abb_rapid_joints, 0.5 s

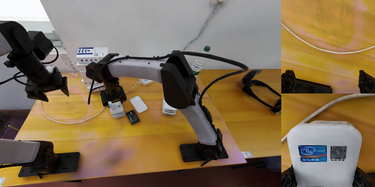R joints 58 133 115 -70 0 40, 242 77 48, 1 1 -100, 30 -95 -1, 63. L joints -5 79 70 -81 0 -23, 217 294 161, 0 -1 -100, 30 -95 1, 76. Camera -90 2 553, 62 -10 -78, -8 -99 6
T_ROB_R: MoveAbsJ [57.7,133.4,114.8,-70.1,0.2,39.9], vmax, fine, tool0;
T_ROB_R: g_MoveTo 62.9;
T_ROB_L: MoveAbsJ [-4.6,78.6,69.9,-81.2,0.5,-22.5], vmax, fine, tool0;
T_ROB_L: g_MoveTo 76.0;

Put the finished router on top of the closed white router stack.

T_ROB_R: MoveAbsJ [53.8,120.5,106.3,-75.8,0.2,43.3], vmax, fine, tool0;
T_ROB_R: g_MoveTo 52.6;
T_ROB_L: g_MoveTo 75.9;
